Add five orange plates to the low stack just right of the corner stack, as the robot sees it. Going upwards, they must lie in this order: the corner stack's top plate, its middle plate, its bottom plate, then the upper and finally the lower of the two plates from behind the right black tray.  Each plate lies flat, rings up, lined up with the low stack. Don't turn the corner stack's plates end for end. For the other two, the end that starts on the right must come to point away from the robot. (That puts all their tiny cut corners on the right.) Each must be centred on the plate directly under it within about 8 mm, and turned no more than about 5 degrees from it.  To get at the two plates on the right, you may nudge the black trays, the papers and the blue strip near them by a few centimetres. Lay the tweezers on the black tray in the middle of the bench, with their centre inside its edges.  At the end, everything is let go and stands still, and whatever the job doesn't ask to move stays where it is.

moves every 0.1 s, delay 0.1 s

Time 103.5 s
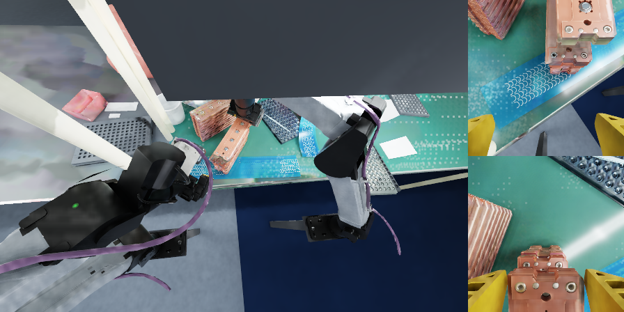C564 R517603339515593533589502454060 L476602286528579555589501454081

R524477491503500504490
R525486492502501503490
R525493492501501502490
R526495491501501501490
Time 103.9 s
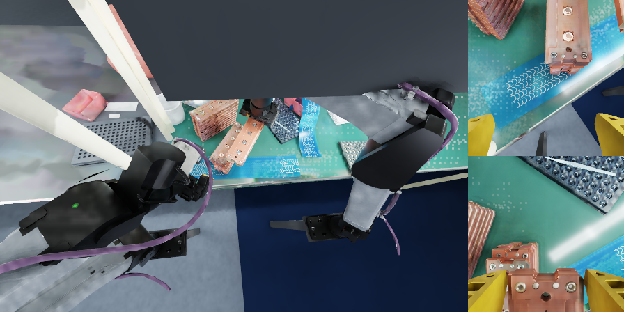C564 R527597333516593533589501454060 L476602286528579555589501454081

R525493491501501502490
R525491491502501502490
R526491491502501502490
R525492492502501501490
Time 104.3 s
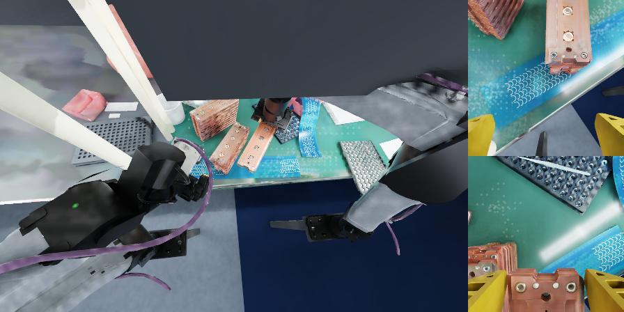C564 R537597328518593531588499453060 L476602286528579555589501454081

R524493492
R519494495501500501490 L507500509498500501500
R516495497 L514499518495500502500
R508496501 L522497528492501503500
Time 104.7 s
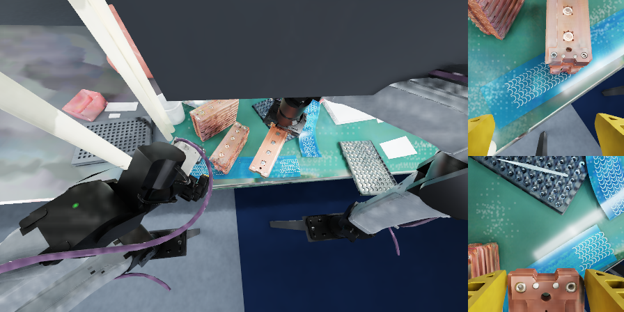C564 R545595324519593530588498452060 L477602286527580554589501454081

R503498502 L528494535492501504500
R499498504 L530492537492501503500
R498498504 L530490536493501502500
R498498504 L528493535491501503500
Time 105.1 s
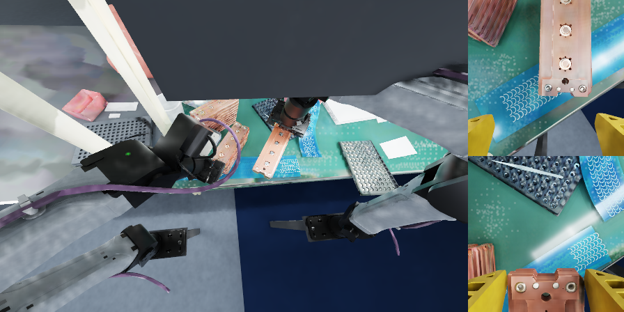C564 R547595324519593530588497452060 L485602297521586546589502454081

R498498504 L525498531488501505500
R499498504 L522502528486501507495
R499498503 L521503526485501507495
R499499502 L519507524484501508500
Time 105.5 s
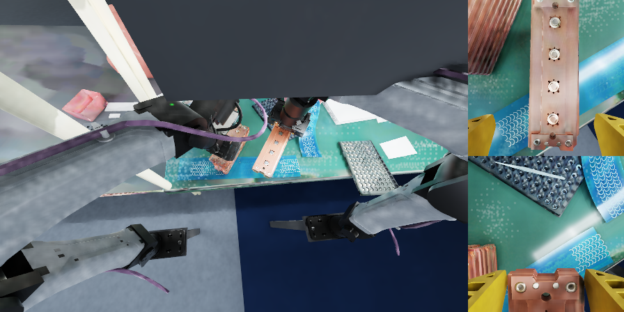C564 R547595324519593531588498452060 L496600311519590539589501454078

L516510520484501508500
L508512510486501507500
L500520500488501506500
L495525494490501505500
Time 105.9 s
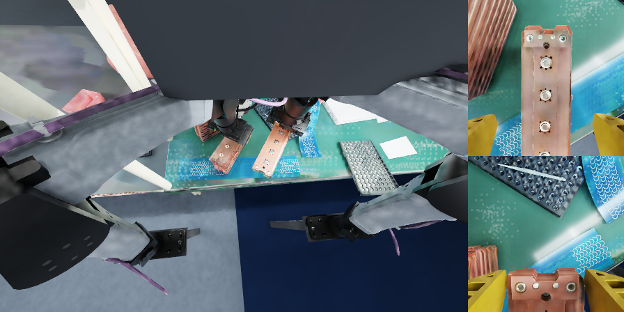C564 R547595325518593531588499452060 L504600320515594532589501454077

L495525495492501504500
L495527495493501503500
L495528495494501503500
L495528495494501503500
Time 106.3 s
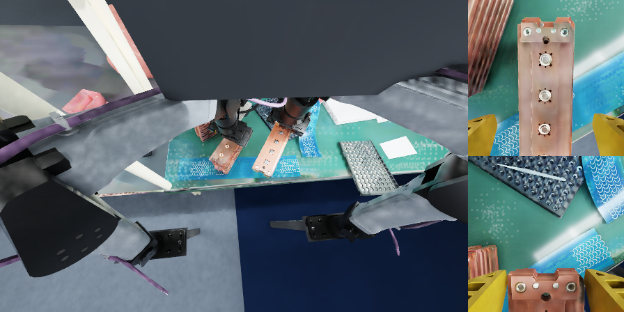C564 R547595325518593532588499452060 L503603320513595529589501454077

L496526497495501502500
L497523498495501502500
L497524497495501502500
L497524497495501502500
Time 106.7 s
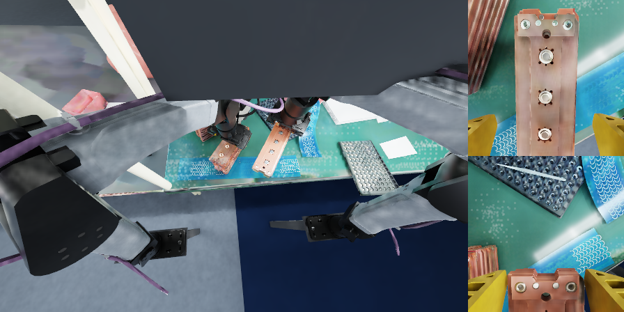C564 R547595325518593532588499452060 L503606319513595528589501454077

L496525496495501502500
L496523496495501502500
L496520496495501502500
L496518497495501502500
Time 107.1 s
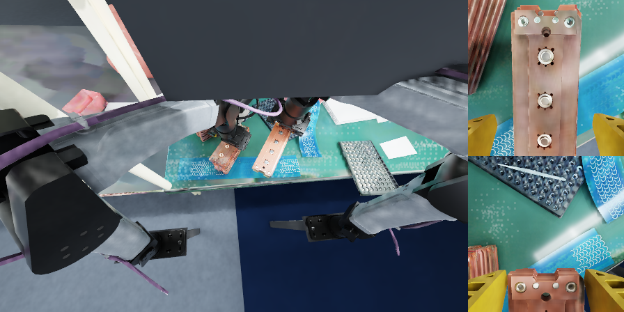C564 R547595325518593531588499452060 L503608319513595528589501454077

L496517496495501503500
L496517496495501503500
L496517496495501503500
L496515496495501502500
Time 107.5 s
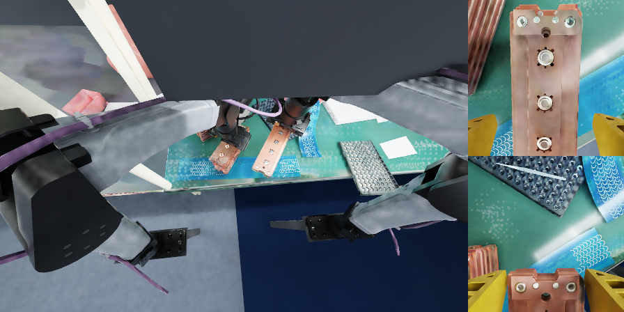C564 R547595325518593531588499452060 L503610319513595527589501454077

L497510496497500501500
L498504497
hold
L501498500
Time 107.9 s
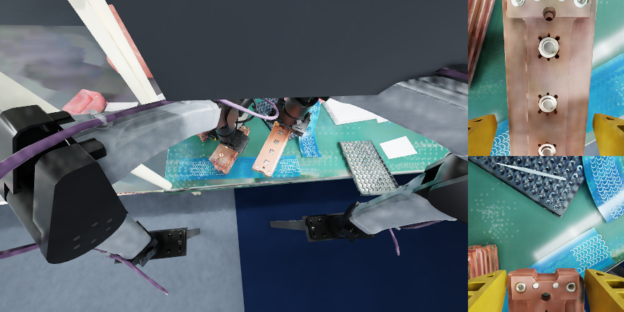C564 R547595325518593531588499452060 L502613318511597524588501453077

L501497501
L501498500
L501498501
L501498501
L501498500
L501498500
L500498500
L500498500
L500498500500500500460
L500498500500500500460
L500498500500500500460
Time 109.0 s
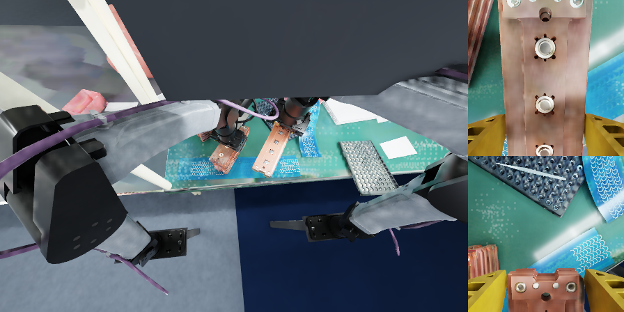C564 R547595325518593531588499452060 L502613318512596523588500453060

L499498500500500501460
L499498501500500501460
L499498500500500501460
L500496500
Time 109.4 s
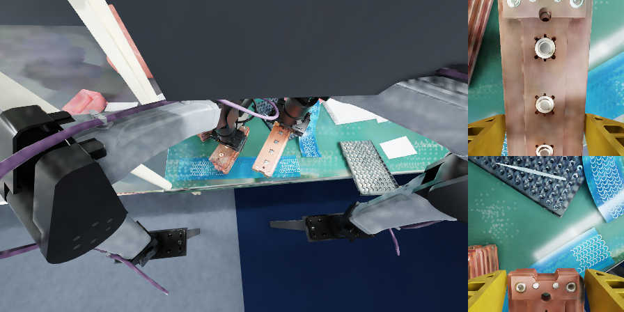C564 R547595325518593531588499452060 L502613318512596523588500453060

L500495500
L503495502
L505495504
L506495505
L508497507
L506498505
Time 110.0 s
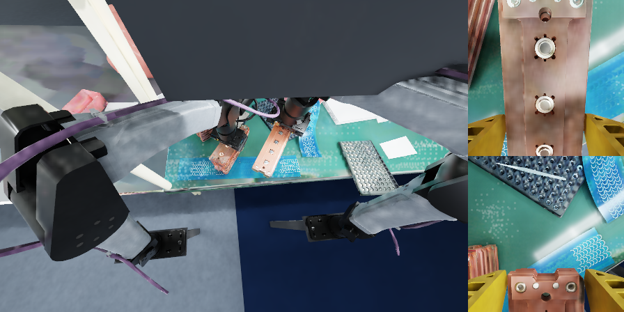C564 R547595325518593531588499452060 L503612319512597523588501453060

L505498504
L504497503
L504497503
L505497504
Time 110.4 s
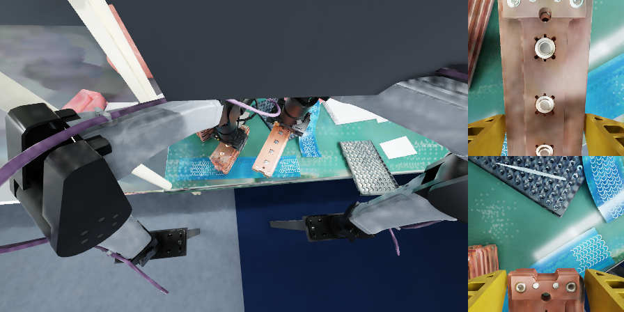C564 R547595325518593531588499452060 L503613319511597522588501453060

L505497504
L504497503
L502499501
hold
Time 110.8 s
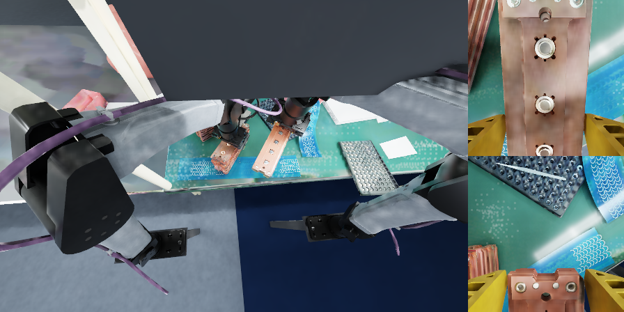C564 R547595325518593531588499452060 L504612320512597523588501453060

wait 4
L501500501500499498490
L502500501498499496490
L502501502498499496490
L503502503499499496490
L504502502499499497490
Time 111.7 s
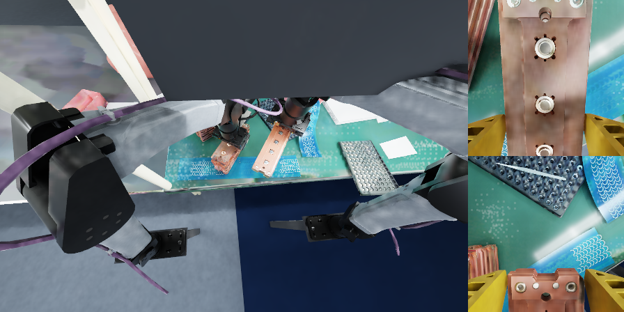C564 R547595325518593531588499452060 L504612320512597523588500453060

L503501502499499497490
L503500502500499497517
L503499502500500496517
L503499502500500496516
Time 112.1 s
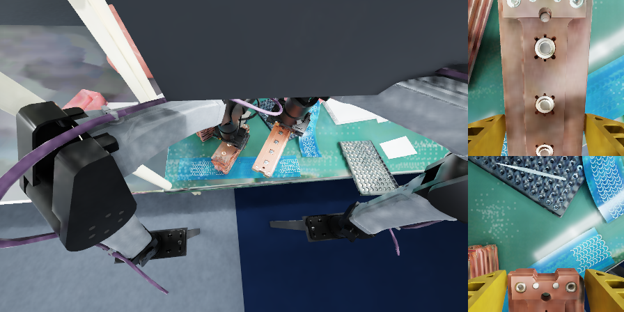C564 R547595325518593531588499452060 L504613320512597522589500454060

L503499502500500497500
L501500501
hold
L496490498501500498500
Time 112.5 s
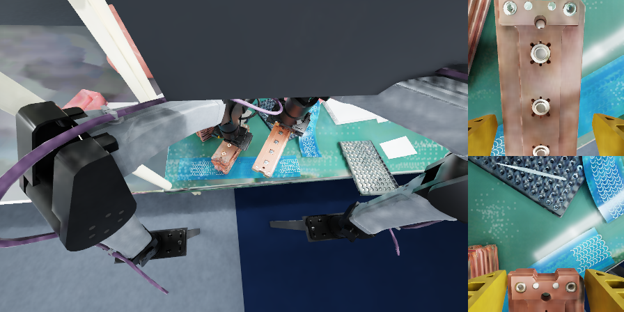C564 R547595325518593531588499452060 L505613320514597522589498454076

L492480495
L484470489504500498500
L478460484507500498500
L471462473509500498500
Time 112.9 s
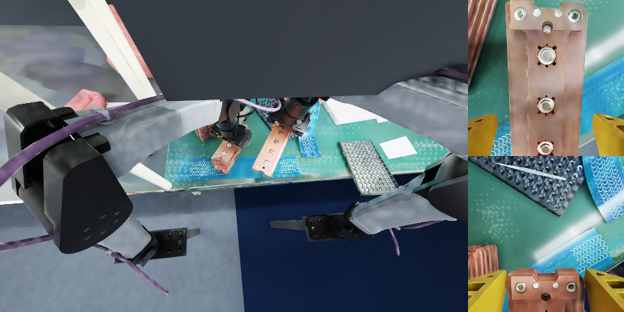C564 R547595325518593531588499452060 L504609321517596524589496455076

L466474464509501499500
L464491460509501500500
L466498463510501500500
L469498467512501499500
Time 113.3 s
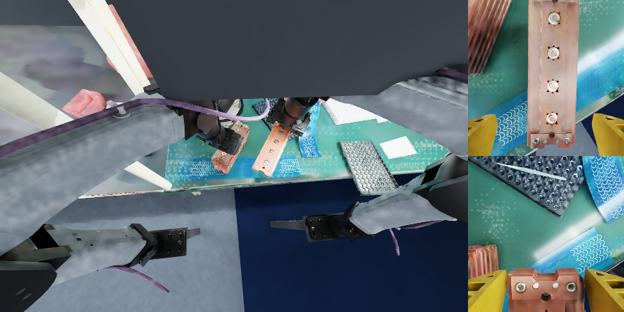C564 R547595325518593531588499452060 L497600311521593531589495455076

L471496470514501498500
R492500504 L472495471516501498500
R484500508501500501490 L472496470516501498500
R476501513502500502490 L472497471515501499500
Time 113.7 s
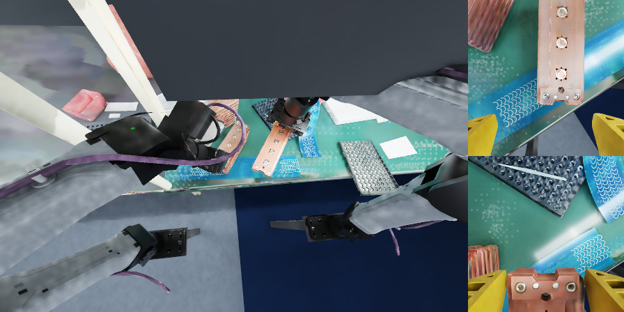C564 R547595325518593532588500452060 L487599299525588540589495456076

R472508514 L473498471514501499500
R469515512498500499490 L477500475512501500500
R469516512498499500490 L481503479510501501500
R471514510 L487505488507501503500
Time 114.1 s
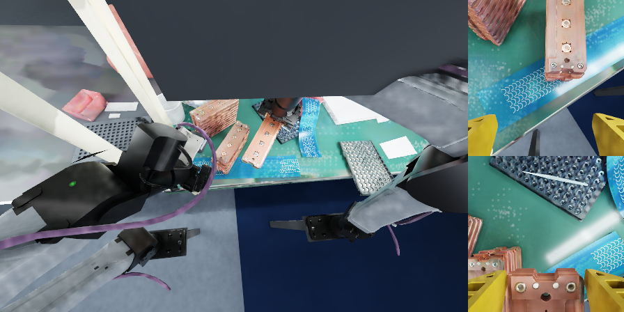C564 R539592330513592536588506452060 L479597289530581551589495456076

R471513510498500500490 L491508494504501505500
R470513510498500500490 L493509497502501506500
R471516508497500499490 L494510497501501506500
R472517507497500499490 L494510497501501505500
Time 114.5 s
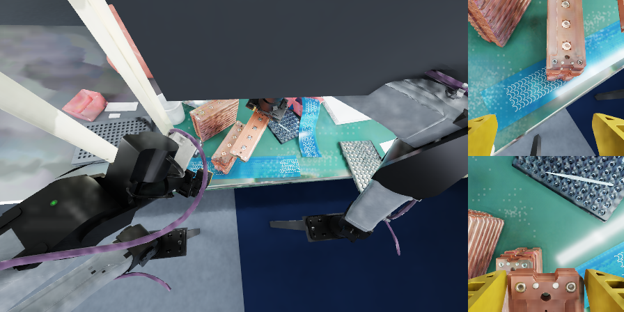C564 R530592336509592539588511454060 L477596287531577555589496455076

R472517507497500499490 L494510497501501505500
R474517506496500499490 L495507498501501504500
R477517504496499498490 L497502499
R485518500496500497490
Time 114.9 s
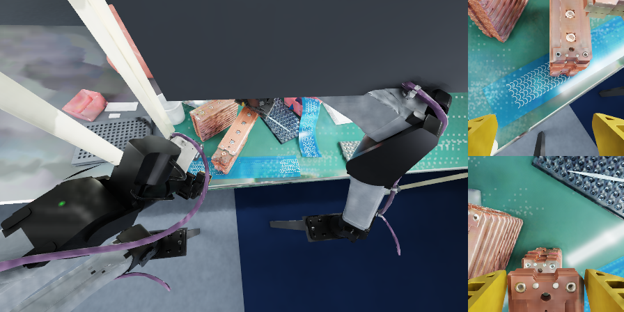C564 R520592341506591541588515455060 L476598286529578555589499455076

R489522497495500496490
R490524497494500495490
R491523497495500495490
R493526496495500495490
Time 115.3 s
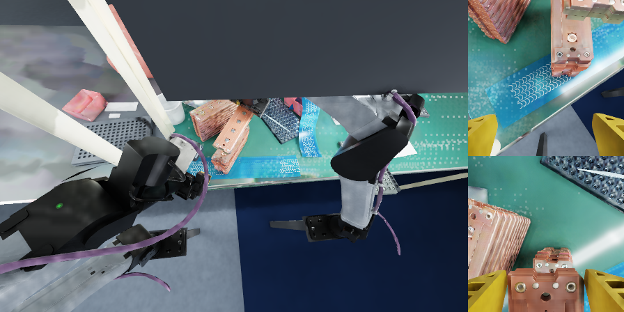C564 R516593343505591541588515455060 L476598286528578556589500454076

R497527494494500494490
R497527494494500494490
R497530495494500493490
R497529495494500493490
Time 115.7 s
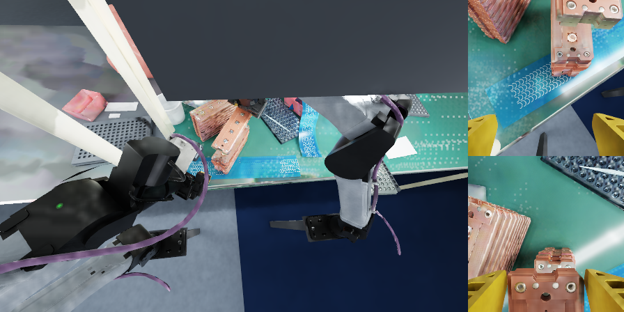C564 R516595343506591540588514455060 L475598286528578556589500454076

R497526495495500494490
R498522495496500495490
R498519494496500495490
R499519494496500495490
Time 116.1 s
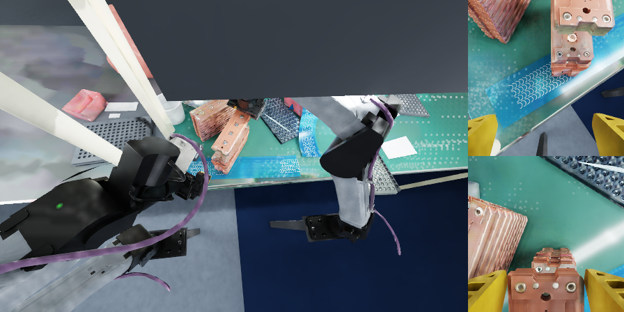C564 R515598343508592538588511455060 L475598286528578556589500454076

R499519494496501495490
R499519494496501495490
R499519495496500495490
R499516495497500496490
R500510497498500497490
R502503499
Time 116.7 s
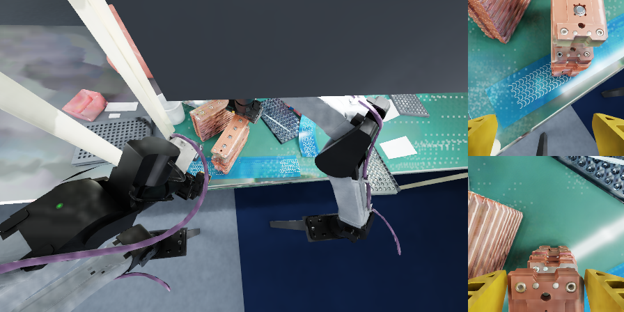C564 R514602342510593536589508455060 L475598286528578556589500454076

R503501500
R502501500
hold
hold
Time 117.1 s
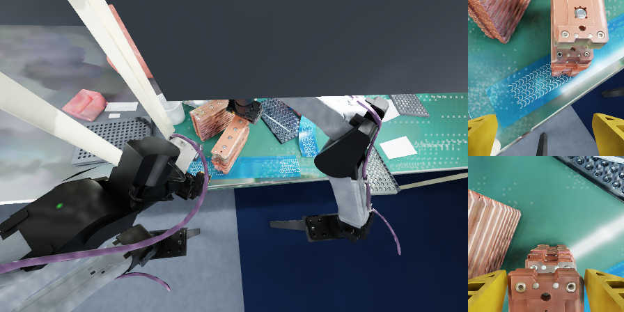C564 R515602341511593535589507454060 L475598286528578556589500454076

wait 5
R501504500
R500507500499500498490
R500510499499500497490
R499511499499500497490
R499508498
R499506497499500498490
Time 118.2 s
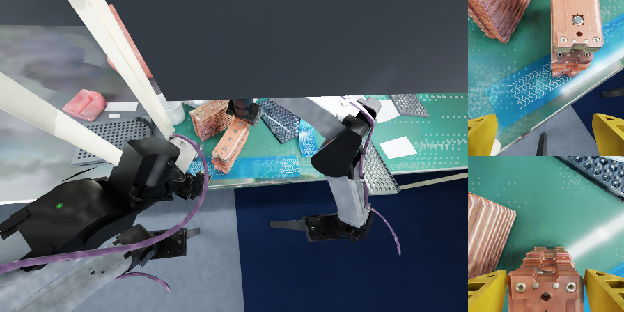C564 R515605341514593534589503454060 L475598286528578556589500454076

R498507497
R498508497
R498507497499500498490
R499504497
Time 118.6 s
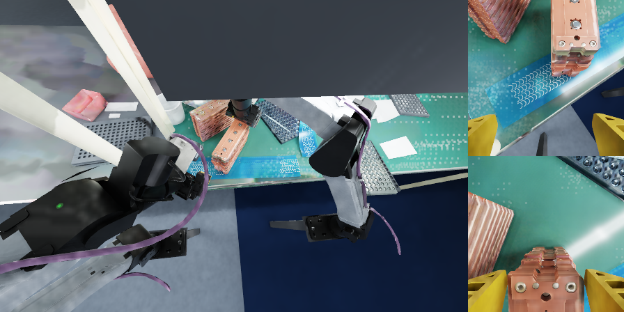C564 R515607341515593533589502454060 L475598286528578556589500454076

R499503497
R499500497
R499498497
R499498498
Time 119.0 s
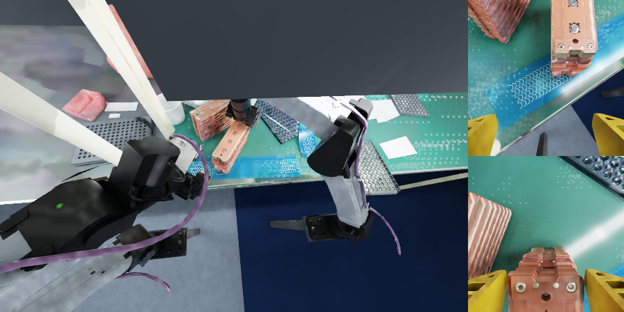C564 R515609341516593533588501453060 L475598286528578556589500454076

R499498498
R499498498
R499499498
R499499498
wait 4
R500499500500500500523
R500499500500500500523
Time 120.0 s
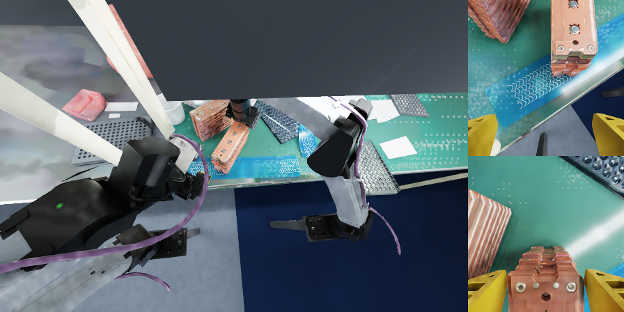C564 R515608341517593533589500453060 L475598286528578556589500454076

R500499500500500500520
R501499502
R502499503
R502499503
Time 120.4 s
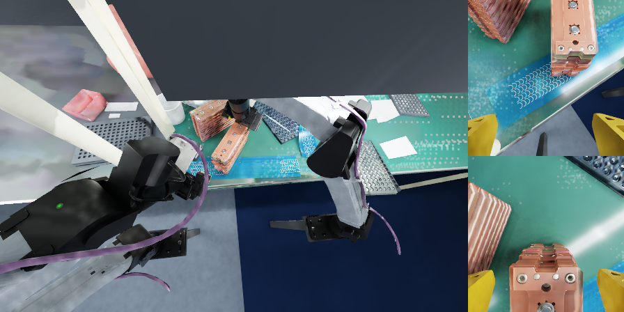C564 R514608340517593533589500454081 L475598286528578556589500454076

R502488503502499503500
R501476503503498506500
R503462502504496509500
R504448500506495512500
R518454496504495510500
R530468493501496507500
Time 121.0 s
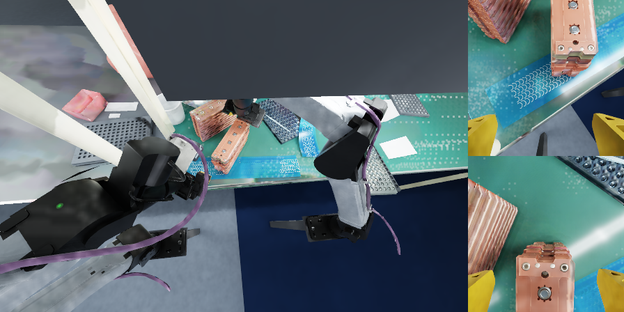C564 R515600339512593536590505457081 L475598286528578556589500454076

R537485491497497503500
R537495492496497502500
R534497492497497502500
R534496490497496502500
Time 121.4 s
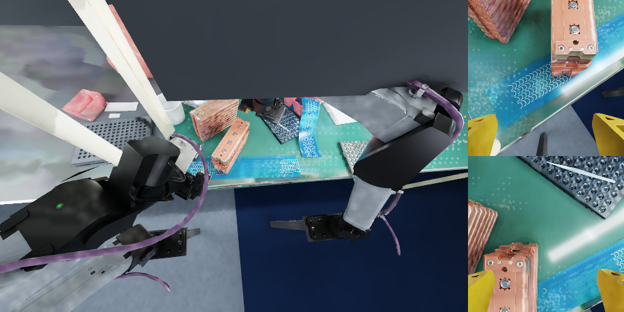C564 R529595335514594532591501458081 L475598286528578556589500454076

R534494490499496503500
R535494490499496504500
R535497489499496504500
R534499489499495504500
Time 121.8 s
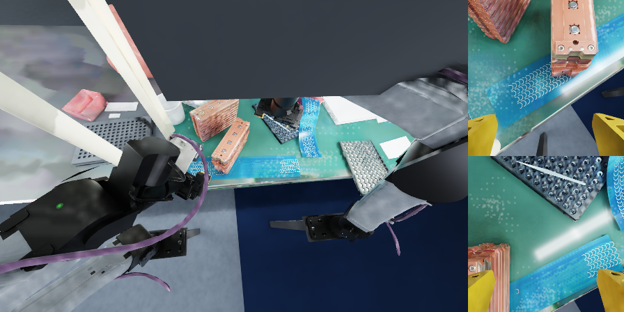C564 R542595330516594529591497459081 L475598286528578556589500454076

R533502488500494504500
R533504488500494505500
R533505488500494505500
R532505489501493506500
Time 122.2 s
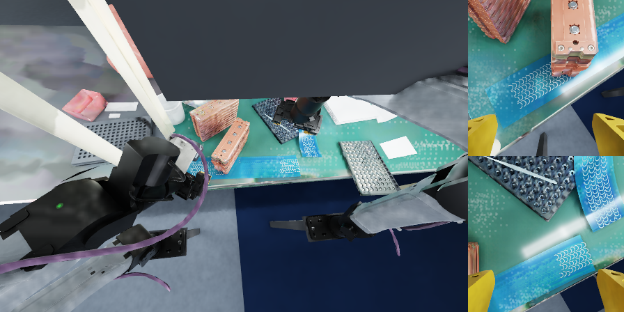C564 R556596325517595526592494462081 L475598286528578556589500454076

R531507489501493506500
R530509489501492506500
R529509489501492506500
R529510489502491506500
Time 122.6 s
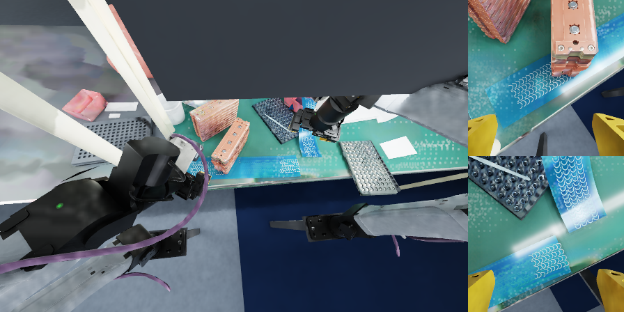C564 R568598320516596525593494465081 L475598286528578556589500454076

R529510489502491506500
R530510489502491506500
R529510490502491506500
R529511490502490506500
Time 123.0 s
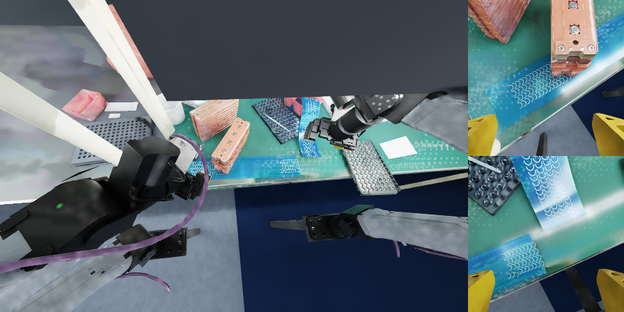C564 R581601314514596523595494468081 L475598286528578556589500454076

R528512489502490505500
R528512489503489505500
R528512489503489505500
R528511490503489505500
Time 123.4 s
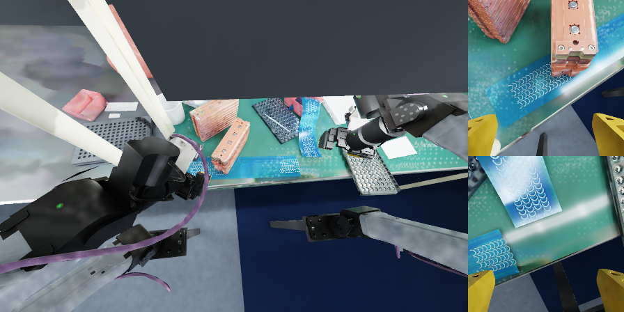C564 R593604309512597521596495472081 L475598286528578556589500454076

R528511490503488505500
R527512489504487505500
R526513488504487505500
R525513488505487504500
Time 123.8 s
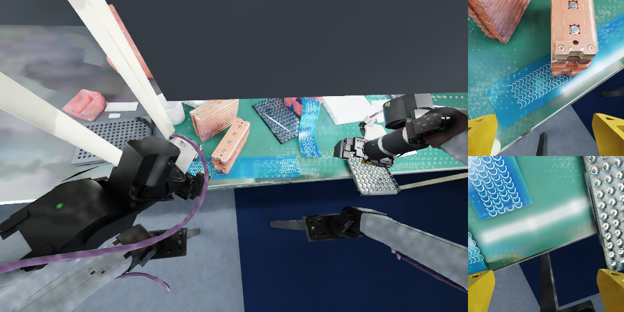C564 R606607302510598519597495474081 L475598286528578556589500454076

R525512489505486504500
R526512489505486503500
R527512488506486503500
R526513488506485502500
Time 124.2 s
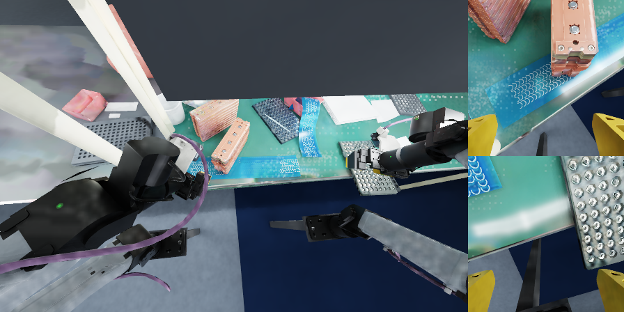C564 R619611294507598517598497479081 L475598286528578556589500454076

R526513487506485502500
R526514487506485502500
R527516487506485502500
R527517486505485502500
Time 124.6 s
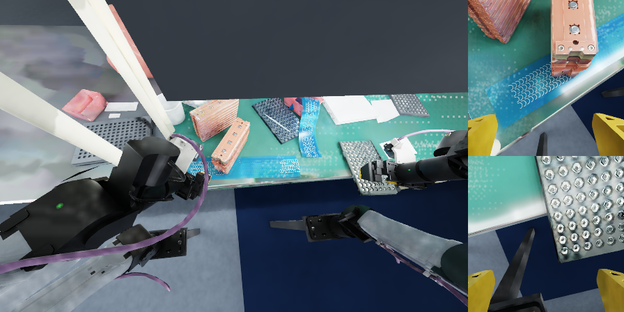C564 R630614286505599516599498484081 L475598286528578556589500454076

R527517486506485502500
R528516487506486501500
R530515487507486500500
R532513488507487499500
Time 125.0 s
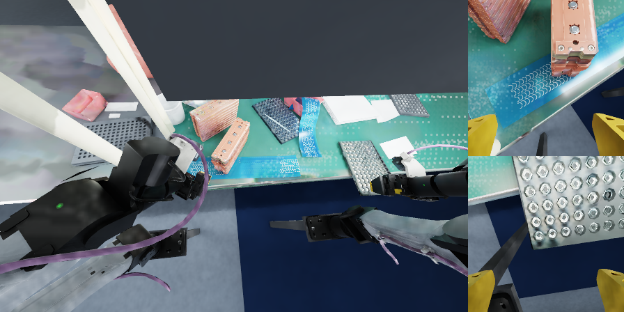C564 R638618278500599514600501490081 L475598286528578556589500454076

R534514490507488498500
R535515492508488497500
R526510500508490496500
R521514503508492496500
